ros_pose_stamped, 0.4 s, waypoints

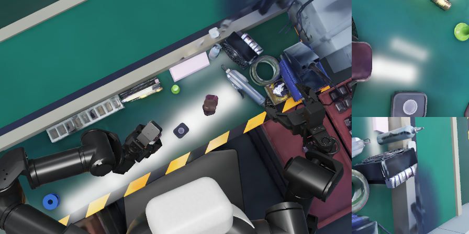R 377 -337 208, 78 22 -58, 27 -96 0, 92. L 280 87 24, 28 -32 -90, -77 -64 -1, 50. Camera 263 4 1422, 5 -1 -100, -11 -99 0
right_pose: {position: {x: 0.3774, y: -0.3373, z: 0.2080}, orientation: {x: -0.882, y: -0.121, z: -0.452, w: 0.060}}
right_gripper: {position: 0.0924}
left_pose: {position: {x: 0.2802, y: 0.0868, z: 0.0240}, orientation: {x: 0.884, y: -0.414, z: 0.199, w: 0.090}}
left_gripper: {position: 0.0500}

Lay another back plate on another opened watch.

left_pose: {position: {x: 0.2804, y: 0.0829, z: 0.0455}, orientation: {x: 0.884, y: -0.414, z: 0.198, w: 0.089}}
left_gripper: {position: 0.0547}
